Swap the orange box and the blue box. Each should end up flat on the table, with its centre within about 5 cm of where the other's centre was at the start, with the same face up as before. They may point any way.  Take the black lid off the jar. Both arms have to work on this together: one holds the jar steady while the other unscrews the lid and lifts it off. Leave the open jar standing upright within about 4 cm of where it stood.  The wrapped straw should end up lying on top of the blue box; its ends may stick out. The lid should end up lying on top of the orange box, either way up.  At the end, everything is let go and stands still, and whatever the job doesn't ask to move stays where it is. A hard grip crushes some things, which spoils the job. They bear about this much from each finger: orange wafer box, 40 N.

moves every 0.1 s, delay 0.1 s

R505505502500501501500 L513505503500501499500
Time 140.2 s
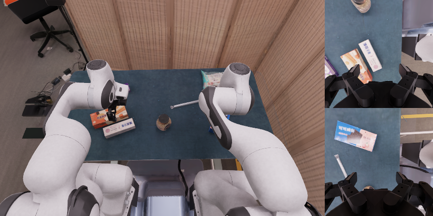C561 R567711352499600502496502400085e564627232 L444714355500600495496495400085e439626241

R509510504500502502500 L527509506500502498500
R513514506501502503500 L536513508500502497500
R511513507501502504500 L534513509499502497500
R511512506501502504500 L531511508499502496500
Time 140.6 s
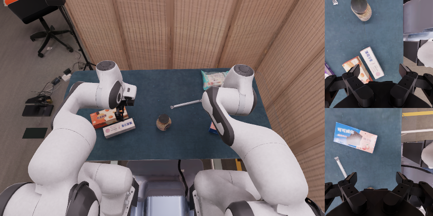C561 R570715353496600502493502400085e564625235 L454718357503600495493495400085e439624245

R511512506501502503500 L533510509500502497500
R511513506501502503500 L533511508500502497500
R511512505501502503500 L533511508500502497500
R512512505501502503500 L532511509499501497500
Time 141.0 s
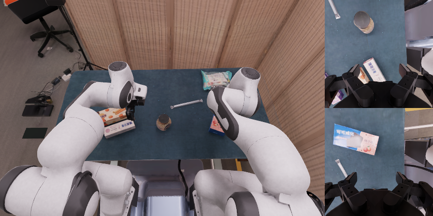C561 R575720355492600503489502401085e565624239 L467722360507600494490495401085e439622252

R512512506501502503500 L533511509500501497500
R511513506501502503500 L534511508500502497500
R511512506501502503500 L533511508500502496500
R511512506501502503500 L532511508499502496500
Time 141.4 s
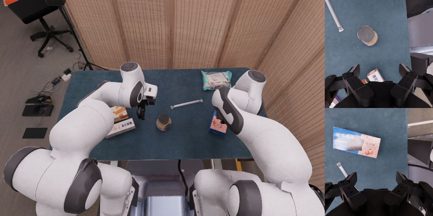C561 R580725357488599504486503401085e566622244 L481727364511599494487495401085e441620262

R511512506501502503500 L533511509499502497500
R512513506500502503500 L534511508500502497500
R512512506500502503500 L534511508500502497500
R511511507501501503500 L532511508500502497500
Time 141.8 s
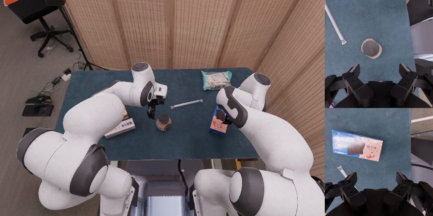C561 R584730359484599505483502402085e568621249 L494732367515599493483495401085e443619272

R511511507501502503500 L532511508499502497500
R511512506501502503500 L534511508499502496500
R512512506501502503500 L534511508499502496500
R511512506501502503500 L533512509500502497500
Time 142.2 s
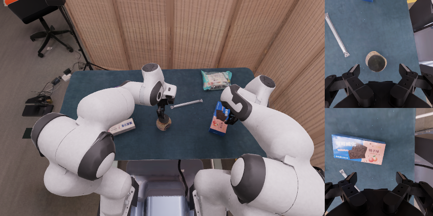C561 R589735361480598506480502402085e570620256 L507736370520598491480495402085e447619282

R511512506501502503500 L533512509500502497500
R511512507501502503500 L533511508500502497500
R512512507501502503500 L533511508500502497500
R511512507501502503500 L533511508499502497500
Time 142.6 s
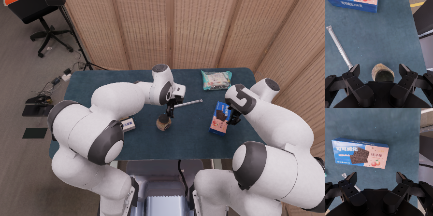C561 R593740363476597508476502403085e572619263 L520741373523597491477496403085e452621292

R511512507501502503500 L534511508499501496500
R511512507501502503500 L534511508499502496500
R512511507501502503500 L533511508500502497500
R511511507501502503500 L533511508500502497500
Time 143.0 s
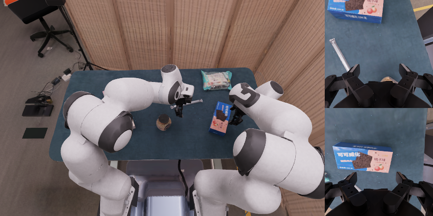C561 R598745366472596510473502404085e573619270 L534746376527596489474497404085e457625301

R511512506501502503500 L533511509500502497500
R512513506501502503500 L533512508500502497500
R512512507501501503500 L533512508499502497500
R512512507501501503500 L533512508499502497500
